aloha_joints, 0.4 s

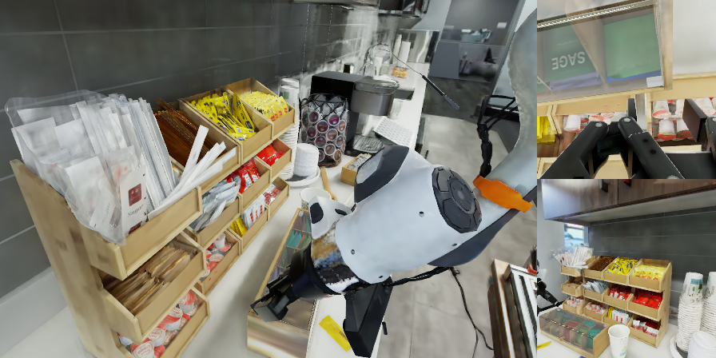R joints 38 13 -8 -130 -75 162 102, 539 310 136, 60 -2 -80, 4 100 1, 48. Camera 376 625 559, 42 -77 -48, -87 -50 5
[0.670, 0.229, -0.147, -2.262, -1.304, 2.834, 1.773, 0.54]

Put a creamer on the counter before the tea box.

[0.658, 0.402, -0.147, -2.037, -1.333, 2.888, 1.705, 0.55]
